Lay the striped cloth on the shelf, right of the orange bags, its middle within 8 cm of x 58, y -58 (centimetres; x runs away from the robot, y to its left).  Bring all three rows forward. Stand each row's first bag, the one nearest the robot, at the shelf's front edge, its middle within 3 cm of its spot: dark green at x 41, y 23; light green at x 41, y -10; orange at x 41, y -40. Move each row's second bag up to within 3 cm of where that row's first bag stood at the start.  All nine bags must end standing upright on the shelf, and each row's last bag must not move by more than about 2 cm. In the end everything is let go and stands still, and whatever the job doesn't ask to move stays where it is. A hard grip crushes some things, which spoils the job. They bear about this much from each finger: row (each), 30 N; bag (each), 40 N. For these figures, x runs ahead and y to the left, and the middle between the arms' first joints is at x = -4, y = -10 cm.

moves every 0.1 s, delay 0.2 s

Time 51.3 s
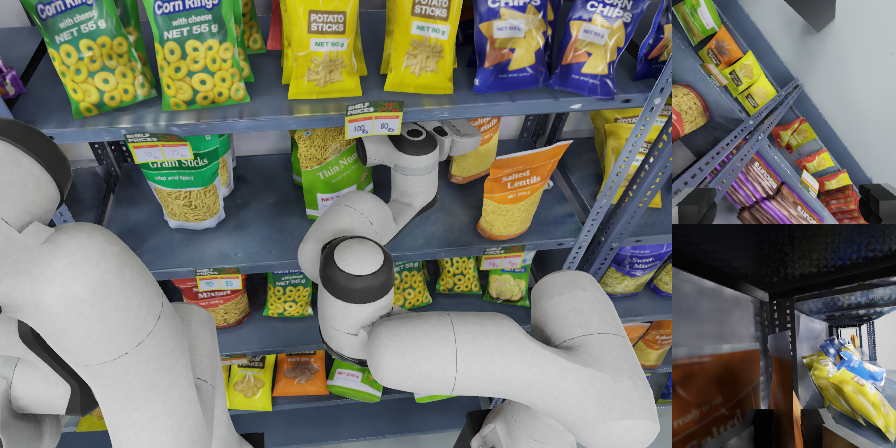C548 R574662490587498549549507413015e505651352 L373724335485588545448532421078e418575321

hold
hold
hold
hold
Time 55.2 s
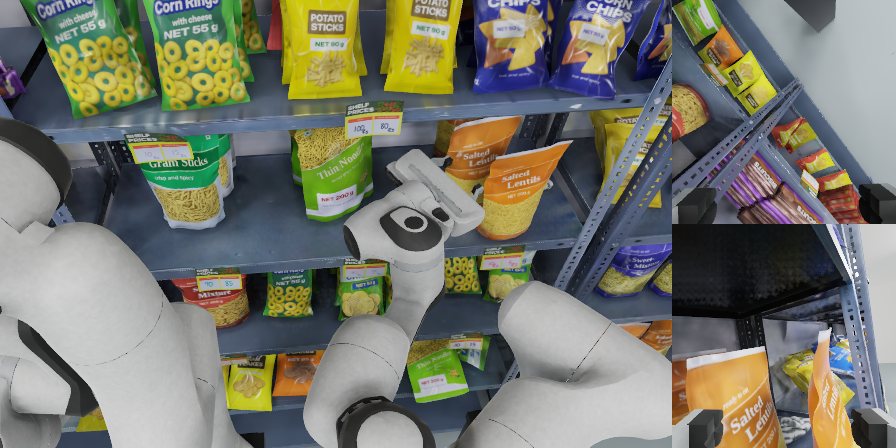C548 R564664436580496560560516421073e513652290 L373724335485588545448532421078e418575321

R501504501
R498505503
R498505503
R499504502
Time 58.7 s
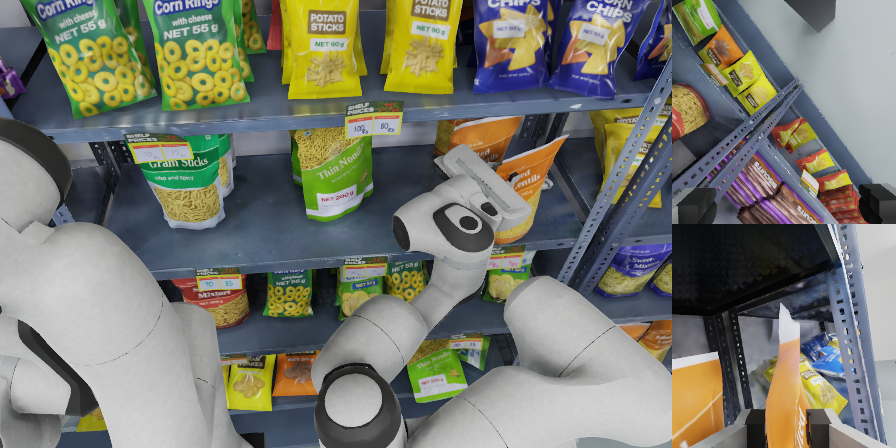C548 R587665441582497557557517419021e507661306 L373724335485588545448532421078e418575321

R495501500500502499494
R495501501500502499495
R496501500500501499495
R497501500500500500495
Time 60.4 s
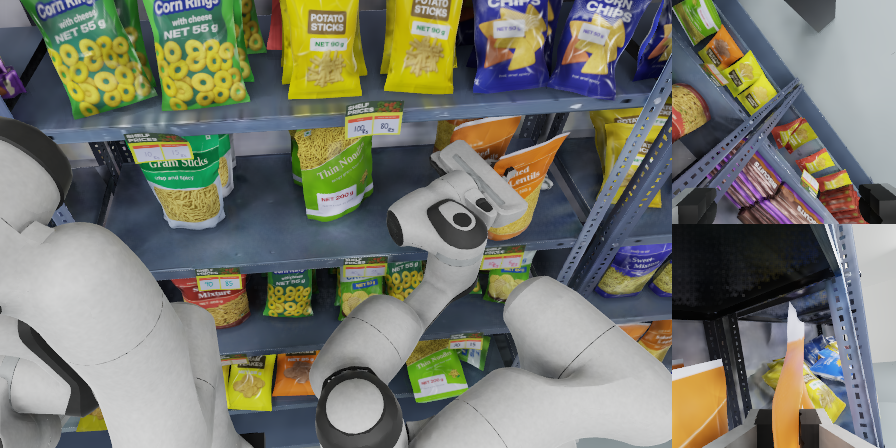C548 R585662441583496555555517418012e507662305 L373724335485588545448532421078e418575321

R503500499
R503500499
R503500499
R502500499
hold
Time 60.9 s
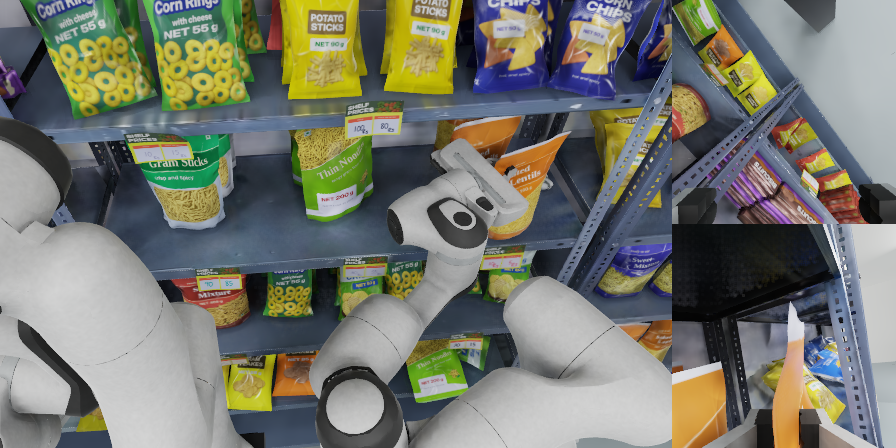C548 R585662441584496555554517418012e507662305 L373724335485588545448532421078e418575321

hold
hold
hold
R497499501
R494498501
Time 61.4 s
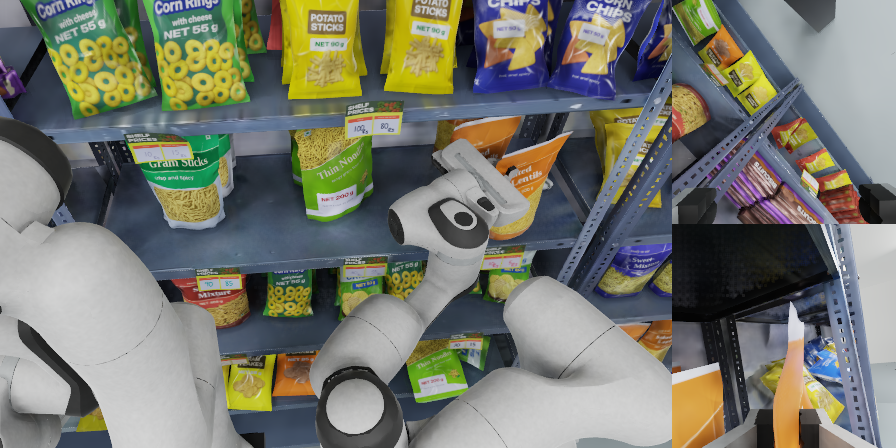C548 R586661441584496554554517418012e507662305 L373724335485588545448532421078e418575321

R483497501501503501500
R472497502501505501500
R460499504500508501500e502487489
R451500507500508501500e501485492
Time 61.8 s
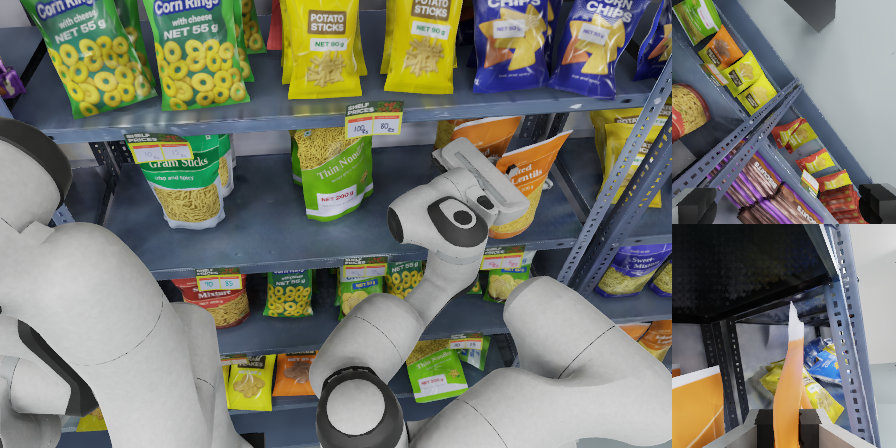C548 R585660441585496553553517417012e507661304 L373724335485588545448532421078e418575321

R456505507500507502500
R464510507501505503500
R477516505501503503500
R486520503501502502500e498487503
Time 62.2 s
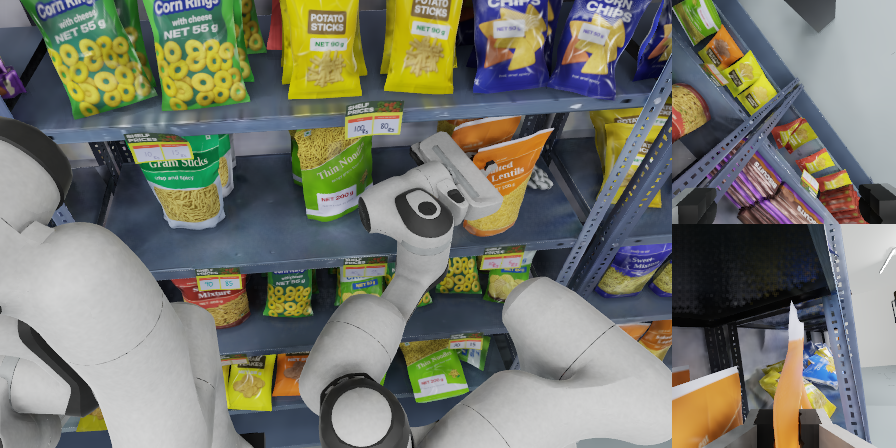C548 R573659442588495547547516413012e508660302 L373724335485588545448532421078e418575321

R492522501e498487503
R494524501
R495520501501501503509
R495515501501501503500
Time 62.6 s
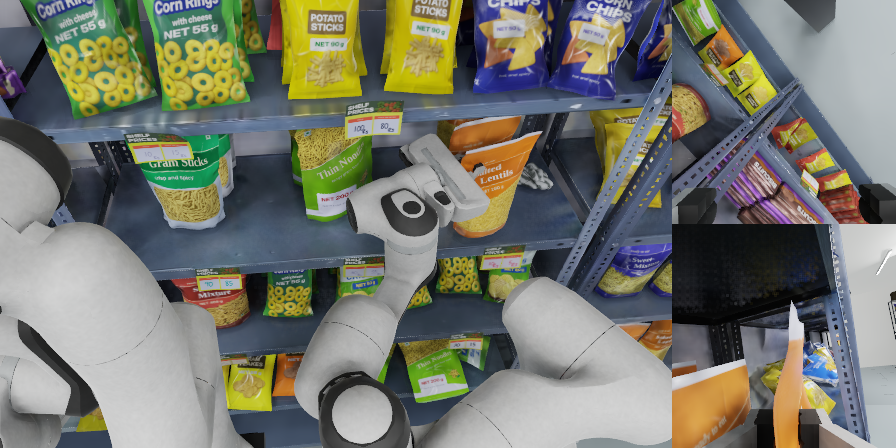C548 R570662442589494546546516413012e508659302 L373724335485588545448532421078e418575321

R495511501501501503500
R495510501501501503500
R495510501501501503500
R495509501501501502514
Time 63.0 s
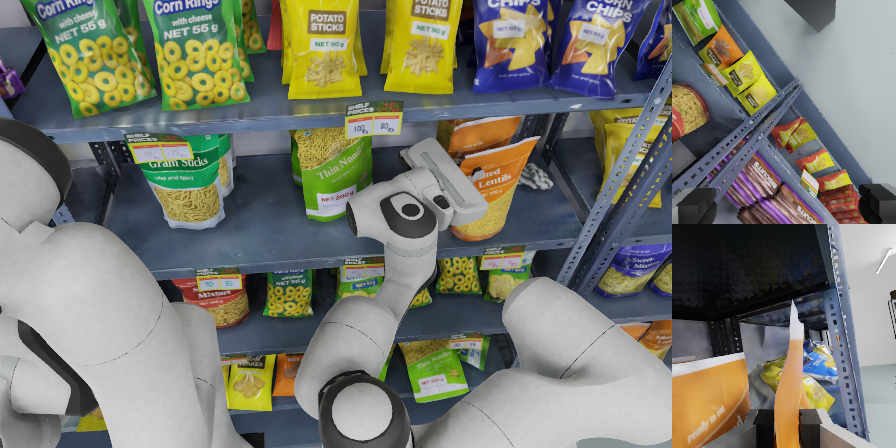C548 R569663442589495546546516413013e508658302 L373724335485588545448532421078e418575321

R496507501500501502514
R492505499500501502525
R488504496500501501516
R476502493499499501519
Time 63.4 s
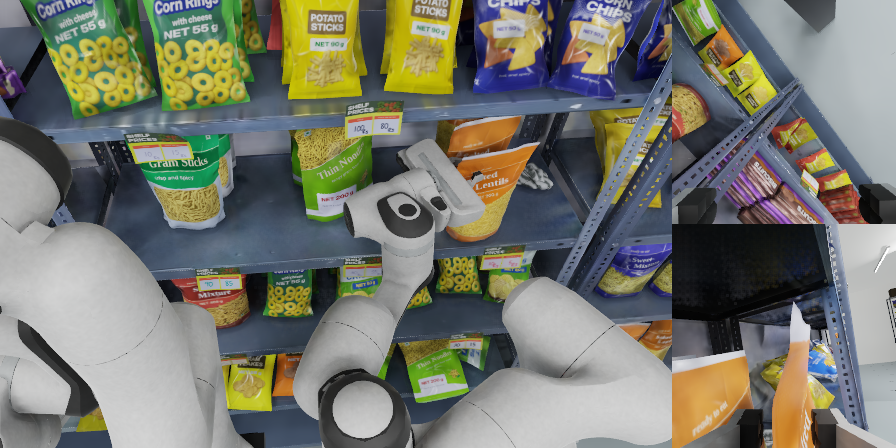C548 R568665442589495545545518413031e508657302 L373724335485588545448532421078e418575321

R463500490499496500509
R451498492498489500515
R443496496498483499509
R440494502497477499513
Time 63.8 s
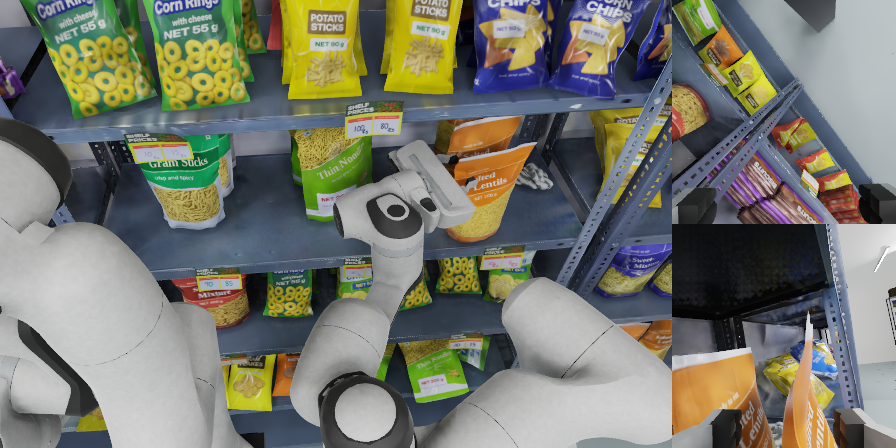C548 R562665441588495547547517413054e509656300 L373724335485588545448532421078e418575321

R439494508496472498508
R439493510496473498511
R439493508496475497506
R435492502496481496505
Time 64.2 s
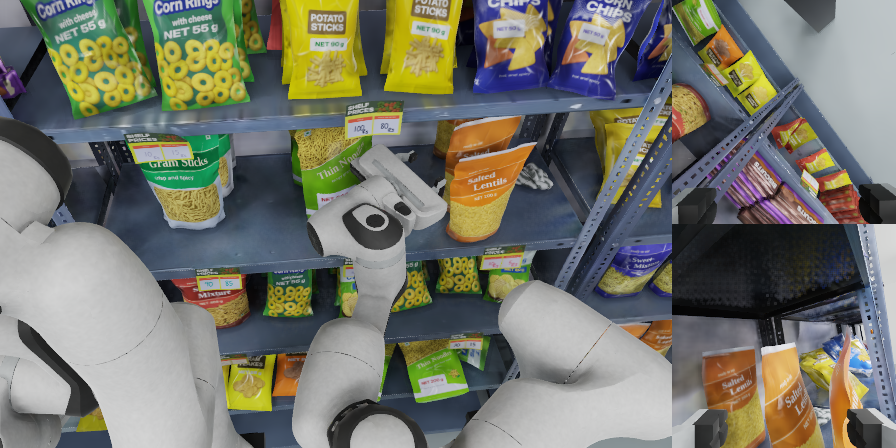C548 R542663442576495565565516426069e513656292 L373724335485588545448532421078e418575321

R428491497496485495500
R421491496496488495500e505491491
R419491496496489495500e502488496
R419493499496490495500
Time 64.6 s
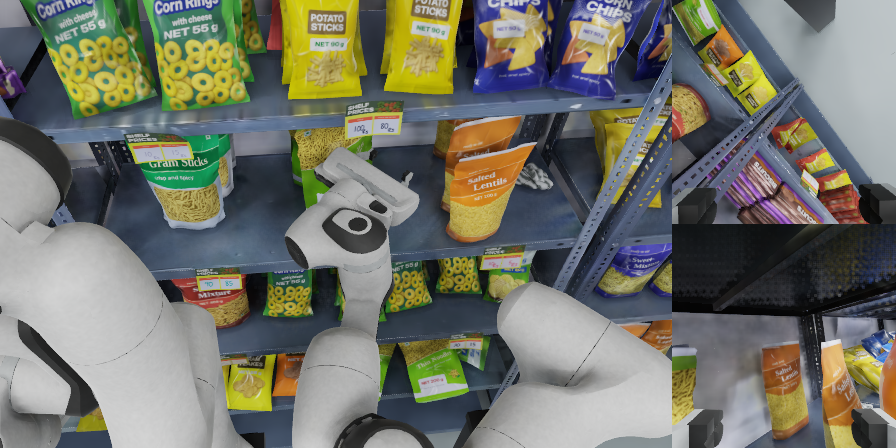C548 R523661443561495579579513440074e515655288 L373724335485588545448532421078e418575321

R420494502496491496500
R424495505496491496500
R426496508496492495500e490485519
R442498510496494496500e490484520
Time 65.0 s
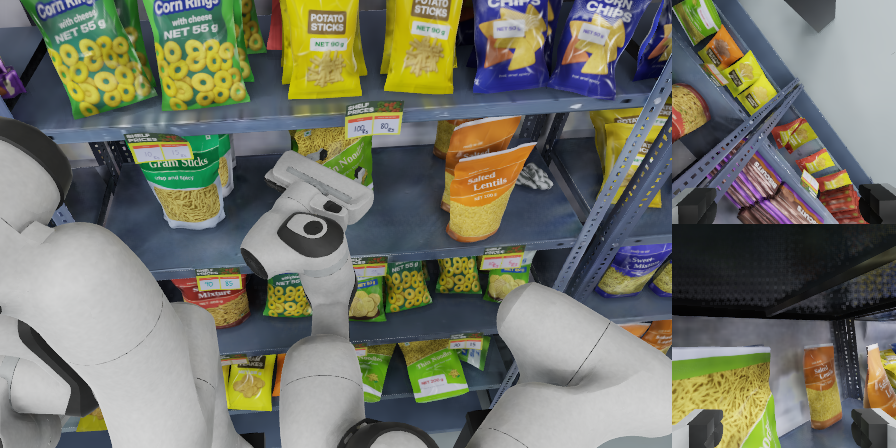C548 R498658440551493586586509449074e515653288 L373724335485588545448532421078e418575321

R455500510495496497500
R474502508496498499500
R487503505496499499500
R495504502497500498500
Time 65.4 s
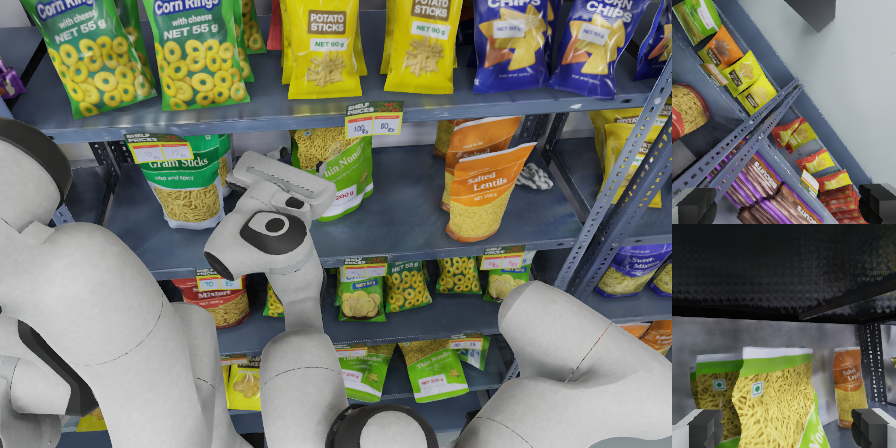C548 R480656441545493589589506456074e513650292 L373724335485588545448532421078e418575321

R498505500497500498500
R498506500497500498500
R498506500497500498500
R498506500497500498500
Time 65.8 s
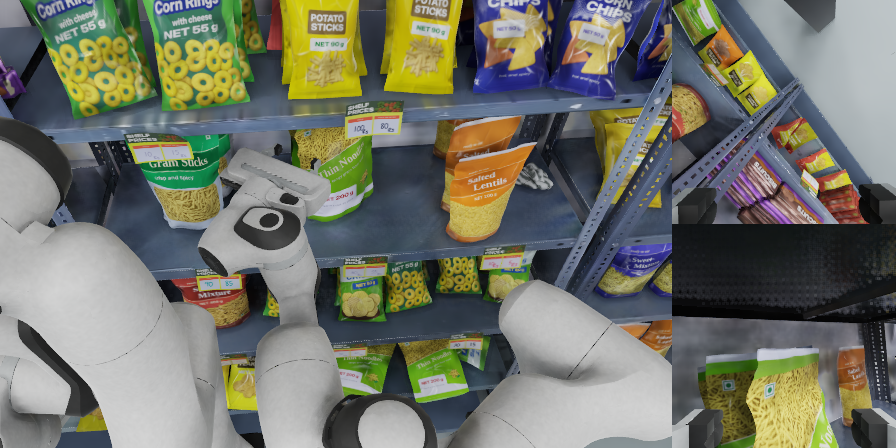C548 R479656442544493589590506456074e512649293 L373724335485588545448532421078e418575321

R499506500
R499504500
R500503500
hold
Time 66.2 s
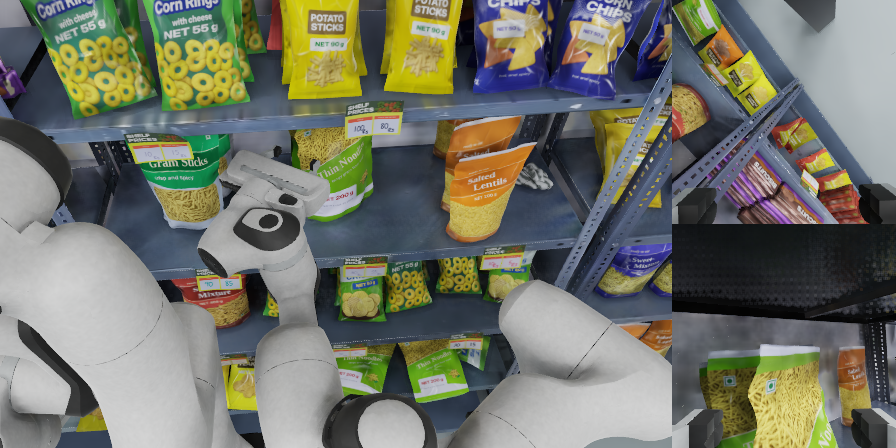C548 R478657442544494590590504456074e512649293 L373724335485588545448532421078e418575321

hold
hold
hold
hold
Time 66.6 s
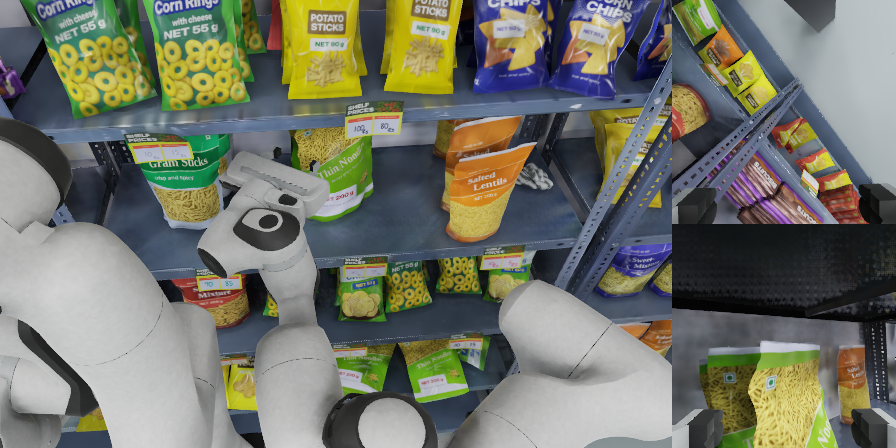C548 R478657442544495590590503456074e512648294 L373724335485588545448532421078e418575321

hold
R500500507500499500500
R500500513
R501500526500497500500
R502500536500496500500
R506500540501496500500
R510499539501496500500
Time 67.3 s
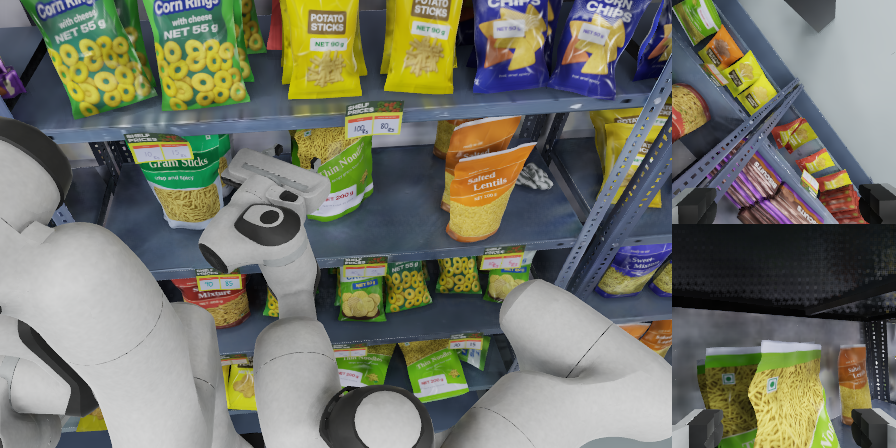C548 R479658446544495590590503456074e510648296 L373724335485588545448532421078e418575321

R512498535502497499495
R512497530502497499495
R509496523503497499493e495505517
R507496519503496499500
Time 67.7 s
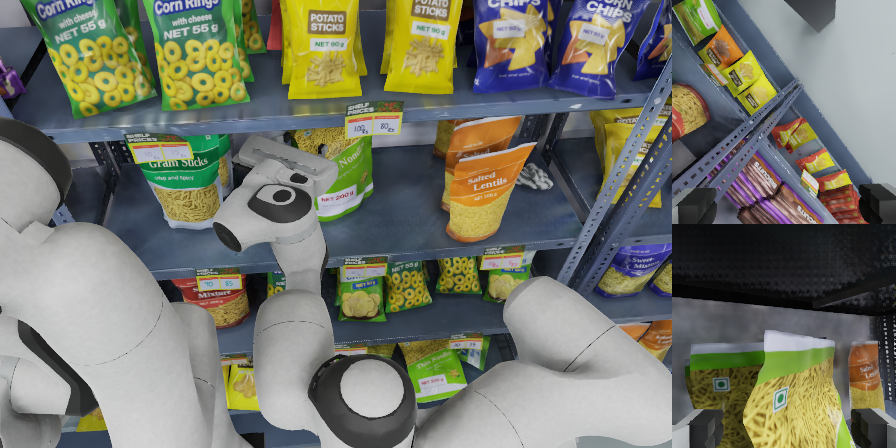C548 R482658457544497590590503456069e507648305 L373724335485588545448532421078e418575321

R502496511503498499493
R500496506503500499495
R497496501503505499493
R497497498503510499493
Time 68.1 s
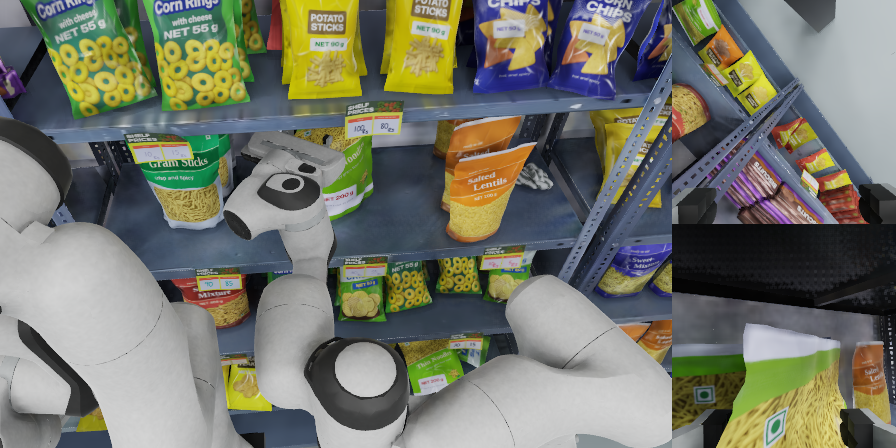C548 R485658463544497590590503456058e505648310 L373724335485588545448532421078e418575321

R497498496502516499493
R496500496501521500494
R497501498500526500493
R497502500499528501493
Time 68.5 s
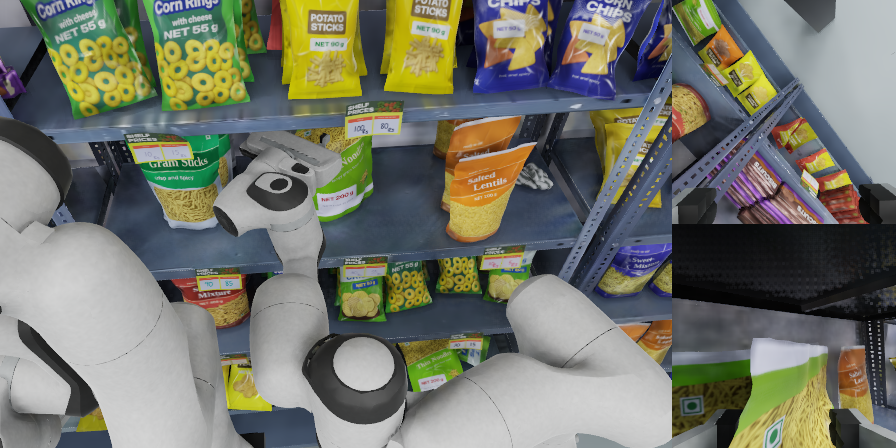C548 R486657462555494583583503445046e505648312 L373724335485588545448532421078e418575321

R498504504499523502493e496492543
R498506506498517502493e497493539
R499507506498510502493
R499506504499505501493
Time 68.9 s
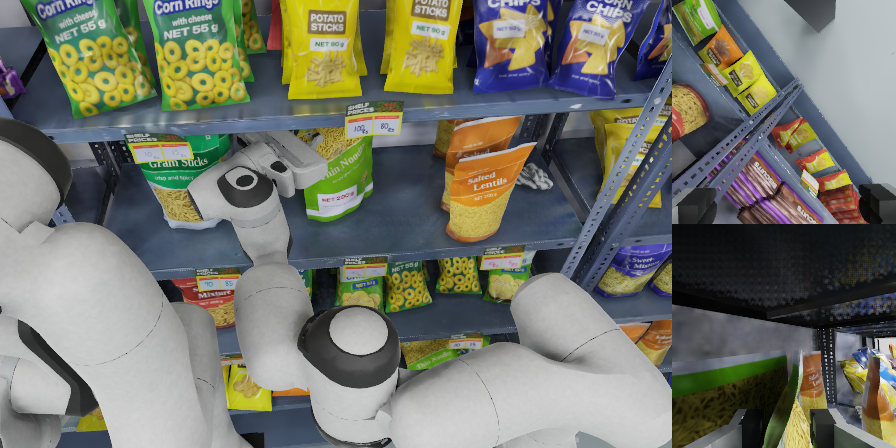C548 R486656460575493565566504425027e503647320 L373724335485588545448532421078e418575321

R498506501499502500493
R498507499499500500493
R499506498500500499495
R499506498500500499493
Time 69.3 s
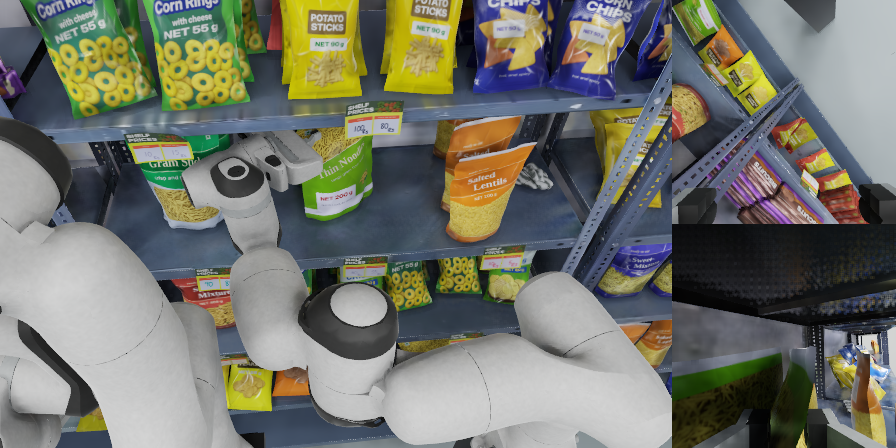C548 R486656462580495560560504420018e503645326 L373724335485588545448532421078e418575321

R500506498500500499495
R500506498500500499495
R500505499
R500498499500500499507
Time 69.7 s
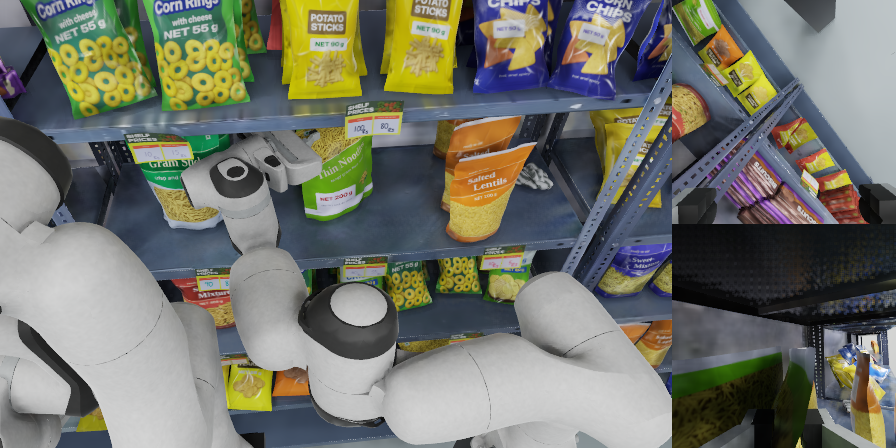C548 R486656462580495560560504420014e503645326 L373724335485588545448532421078e418575321

R500491499
R501491499
R501491499
R501492499
R501492499
R501492499
R501492499
R501492499
R500492499
R500494499
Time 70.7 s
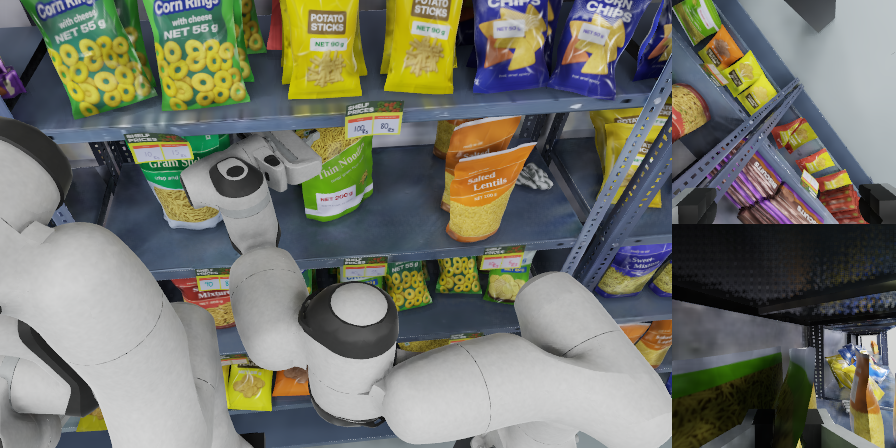C548 R486656462580495560560503420014e503645326 L373724335485588545448532421078e418575321

R500496499
hold
hold
hold
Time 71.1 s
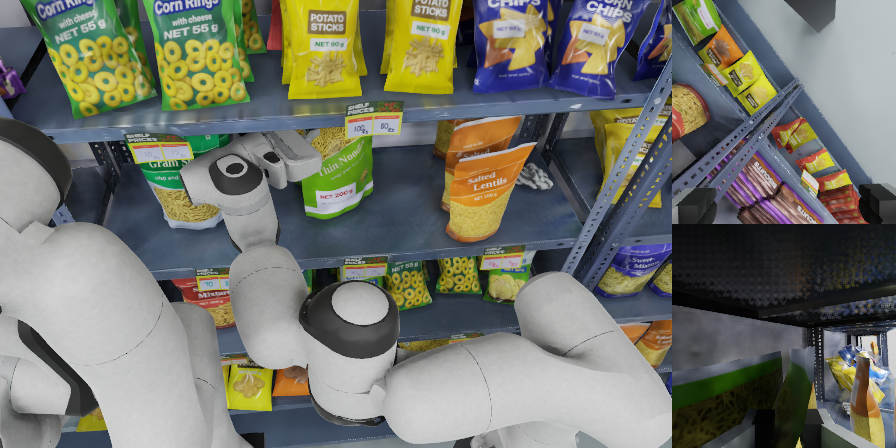C548 R486654462580495560560503420014e503644326 L373724335485588545448532421078e418575321

hold
hold
hold
hold
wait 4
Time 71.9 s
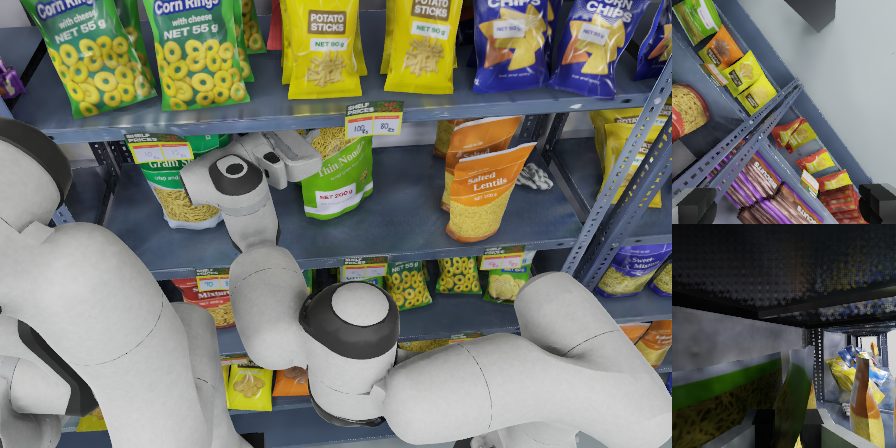C548 R486654462580495560560503420014e503644326 L373724335485588545448532421078e418575321

hold
R502499499
R504498498
R510495493500501501500
R515492489500502501500
R524491482500504501500
R532492476500505501500
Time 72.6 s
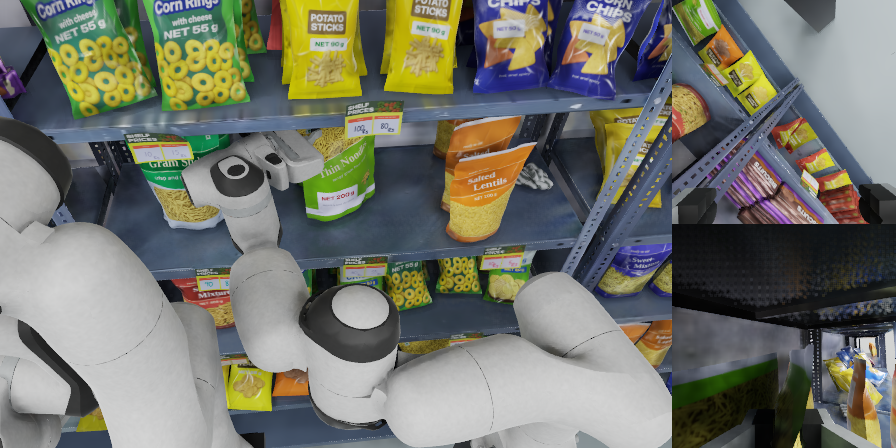C548 R487653461581494559559503419014e503644324 L373724335485588545448532421078e418575321

R539495471499506501500
R543498467499507501500e507483466
R546499465499507502500e508483465
R548500463500508502500
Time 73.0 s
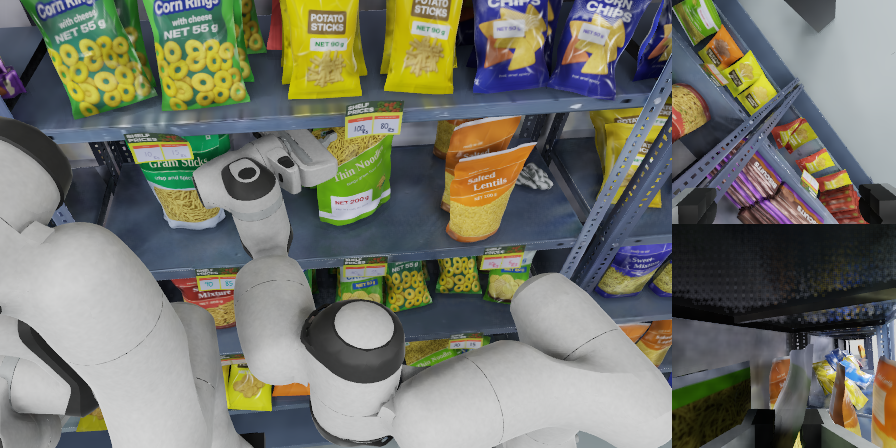C548 R496651454584493554554503416014e504643318 L373724335485588545448532421078e418575321

R547500464500508503500
R545500466500507503500
R536502473501505503500
R527505479501504503500
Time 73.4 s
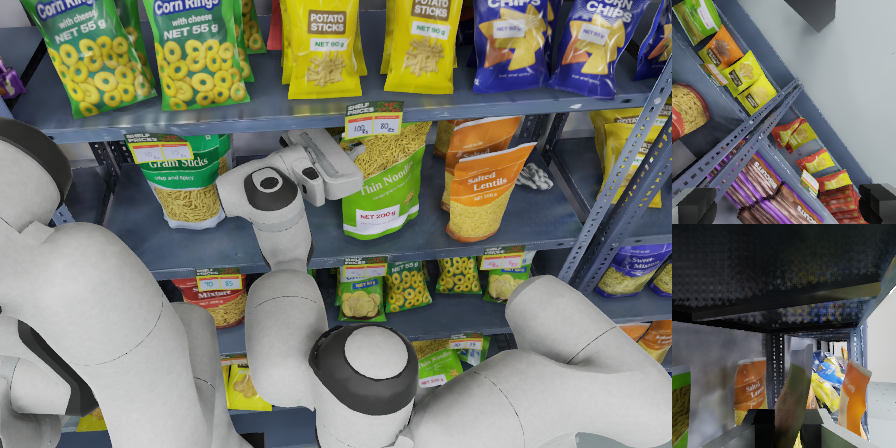C548 R511651445588493547547502412014e506641308 L373724335485588545448532421078e418575321

R515510487501502503500
R505515494501500503500e501504495
R498518498501500503500e500506498
R495520499501499503500
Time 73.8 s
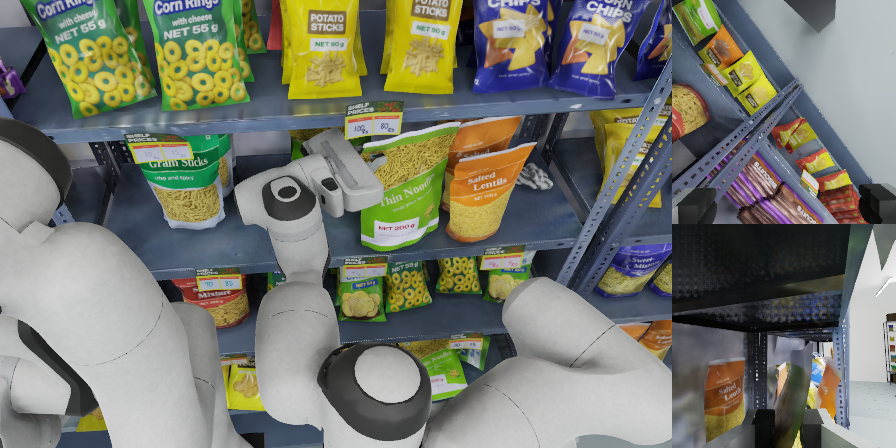C548 R520653438590492543543501410014e509640302 L373724335485588545448532421078e418575321

R495516500502499504514
R496511501502500504500
R496507501502500504509
R497506501502500504500
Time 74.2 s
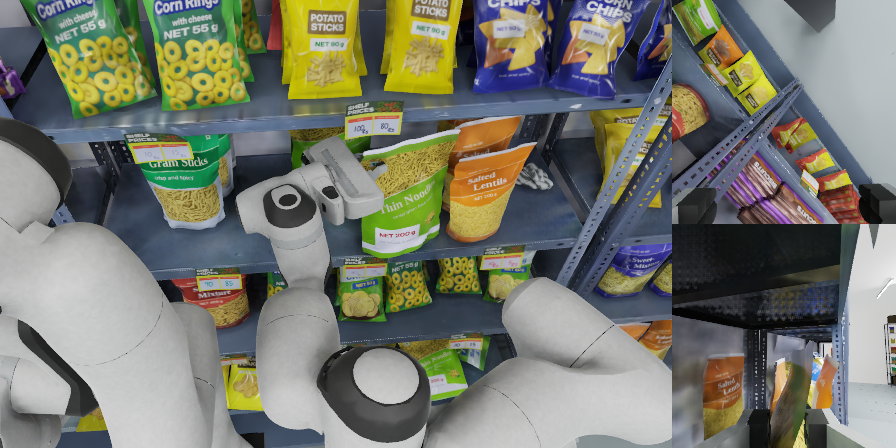C548 R520656437590492543543500410024e509640302 L373724335485588545448532421078e418575321

R493506500502500504517
R488505498502500504517
R475505494502499504520
R463504491502497504509
